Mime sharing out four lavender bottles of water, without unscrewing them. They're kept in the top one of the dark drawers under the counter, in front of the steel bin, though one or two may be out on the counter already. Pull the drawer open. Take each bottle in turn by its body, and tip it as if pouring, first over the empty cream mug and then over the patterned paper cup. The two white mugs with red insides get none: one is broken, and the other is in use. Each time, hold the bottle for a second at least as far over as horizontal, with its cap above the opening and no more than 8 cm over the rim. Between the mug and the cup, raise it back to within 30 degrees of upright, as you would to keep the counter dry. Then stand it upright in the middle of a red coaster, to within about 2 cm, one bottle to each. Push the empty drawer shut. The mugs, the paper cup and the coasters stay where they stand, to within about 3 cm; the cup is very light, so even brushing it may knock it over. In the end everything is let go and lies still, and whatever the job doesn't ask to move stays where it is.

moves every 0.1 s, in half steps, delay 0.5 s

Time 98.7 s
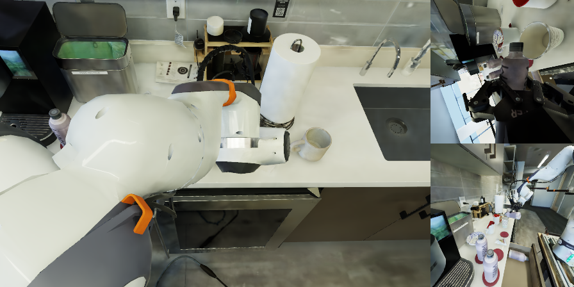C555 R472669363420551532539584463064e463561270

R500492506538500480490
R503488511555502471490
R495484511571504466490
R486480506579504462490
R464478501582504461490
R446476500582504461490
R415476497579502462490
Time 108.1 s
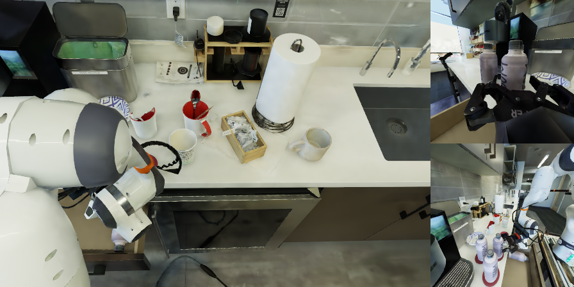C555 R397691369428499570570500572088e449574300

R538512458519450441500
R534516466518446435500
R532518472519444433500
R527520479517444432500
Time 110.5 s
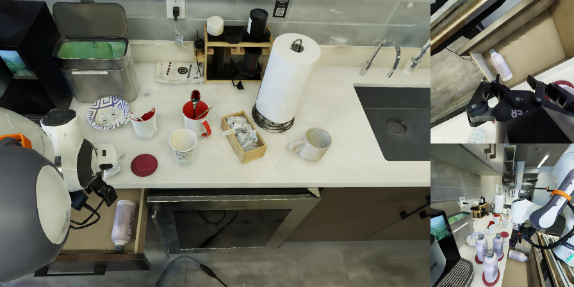C555 R422711338503599490412508547078e443559269

R494542494499470489500
R490530499497480495500
R489520503497488497500
R487514507498492499500
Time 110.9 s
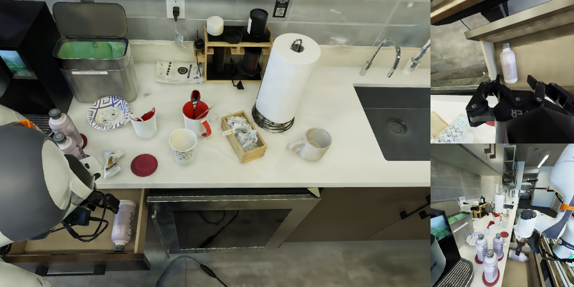C555 R425720333525597499404525515078e440561276

R487514508498494499500
R489514509498494499500
R487514508498494499500
R489512507
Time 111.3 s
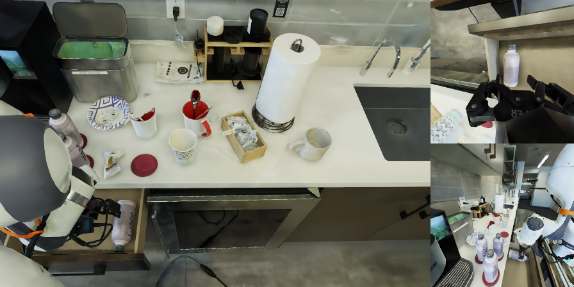C555 R426725331531595504405531502078e438563280

R492510506
R496508505
R499504504
hold
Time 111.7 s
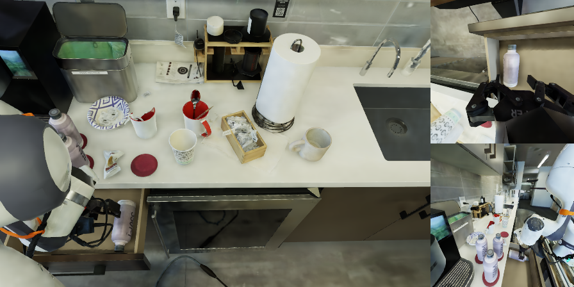C555 R426725331531595504405531501078e438563281

hold
R501496498
R501496498
R501496498
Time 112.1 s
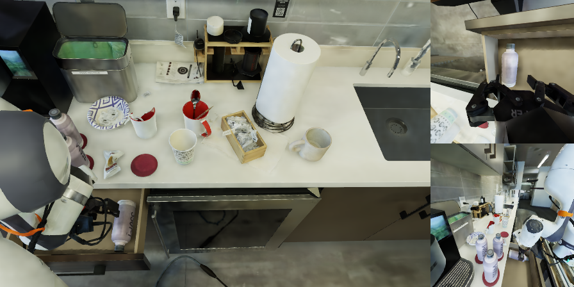C555 R424727332531595504405531499078e437564283

R501496498
R501496498
R501496498
R501496498
R501496498
R501496498
R501496498
R501496498
R501496496
R501498496
R501498496
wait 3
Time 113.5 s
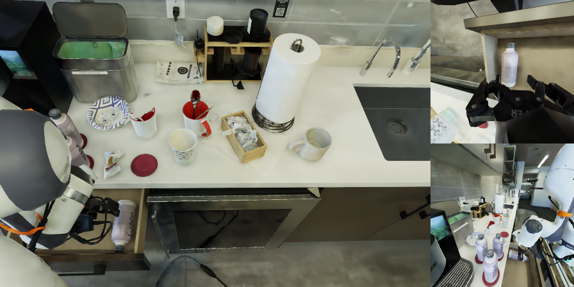C555 R424727332531595504405531499078e437565283

hold
hold
R502506501
R504512501
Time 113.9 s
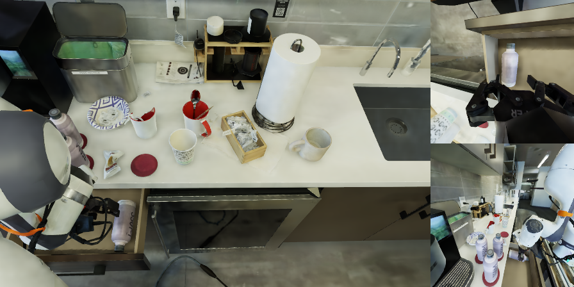C555 R425726332531595504405531499078e437564283

R508528500
R514544502
R518562502
R518576502
R517582507
R515586511
R514588515
R514588515
R514588515
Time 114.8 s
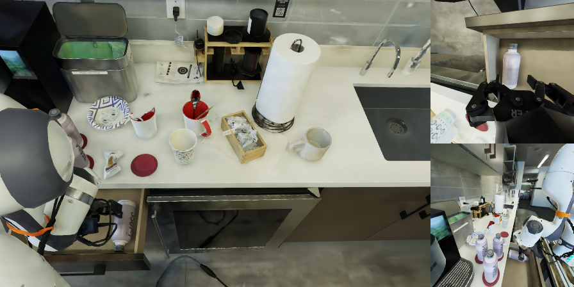C555 R427730331531595505405531497078e437566286

R517586514
R515578513
R513572512
R509560511
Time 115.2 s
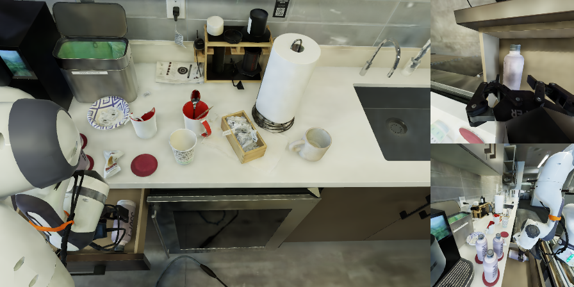C555 R430738331531595505405531497078e434571294

R507548511
R503536509
R502528507
R502526507502502501460
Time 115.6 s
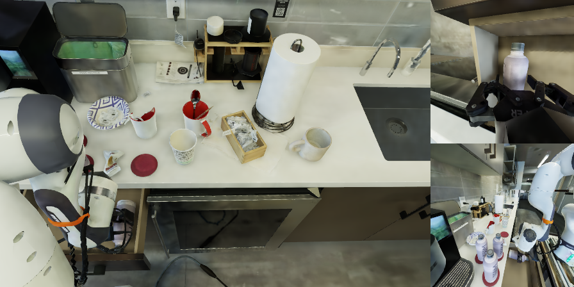C555 R432747331531595504405531497078e431578302

R503524505502502501460
R505524506502504501460e498522520
R505524506500504500460e498522518
R505524506500504500460
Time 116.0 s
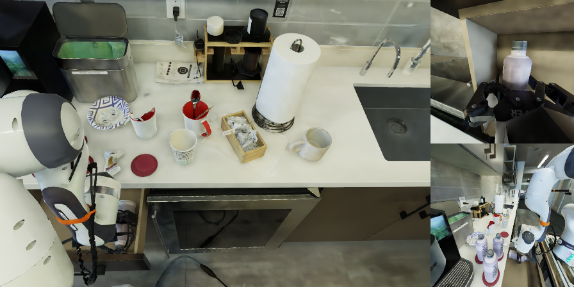C555 R433751332531595504405531497078e429582306

R505524506500504500460
R503520503500504500460
R503516503
R504494501
